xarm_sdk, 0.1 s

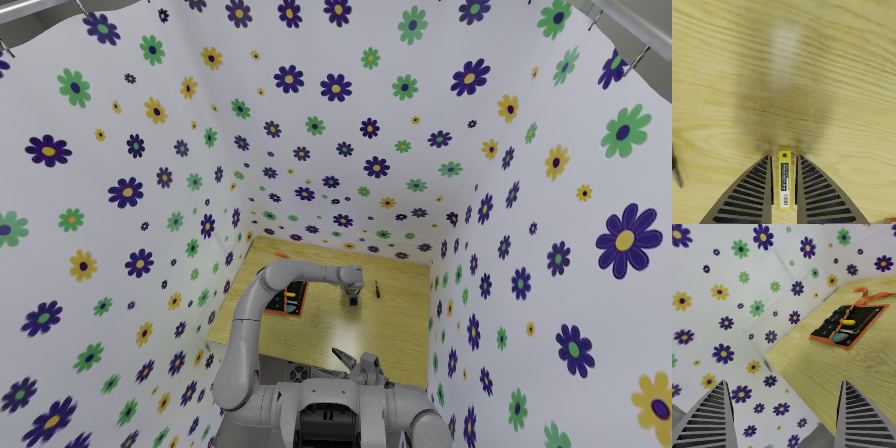R 169 31 185, 40 87 -30, 65 -50 -57, 119. L 524 -65 30, 30 3 -95, -7 100 1, 26. Camera -62 -25 1293, 62 2 -79, 3 -100 -1
right.set_servo_cartesian([169.1, 31.2, 184.6, -117.4, -49.9, -3.3])
right.set_gripper_position(844)
left.set_servo_cartesian([523.7, -65.4, 30.1, 179.4, 17.6, -176.0])
left.set_gripper_position(186)

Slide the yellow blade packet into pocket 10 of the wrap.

right.set_servo_cartesian([169.1, 31.1, 184.4, -117.4, -49.9, -3.3])
left.set_servo_cartesian([525.9, -65.3, 25.2, 179.5, 17.9, -175.9])
left.set_gripper_position(195)
